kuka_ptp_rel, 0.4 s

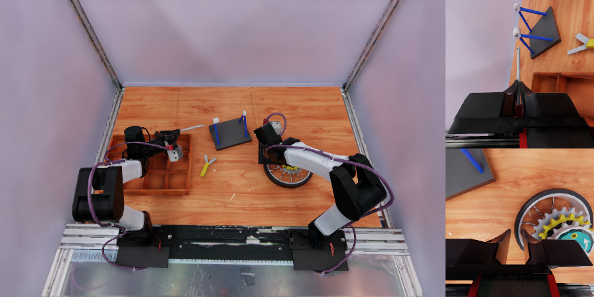R joints 34 90 52 -23 18 29, 301 -143 51, 55 1 -83, 1 -100 0, 29. L joints 3 83 27 35 54 78, 368 210 132, 60 -77 -21, -50 -16 -85, 8. Camera -181 8 936, 51 3 -86, 2 -100 -2

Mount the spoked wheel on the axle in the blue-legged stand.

R: PTP_REL {A1 0.04, A2 1.75, A3 1.79, A4 -1.48, A5 2.10, A6 3.63}
R: GRIP(30.5)
L: PTP_REL {A1 -0.03, A2 -0.39, A3 -0.02, A4 -0.38, A5 -0.25, A6 -0.08}
L: GRIP(0.0)
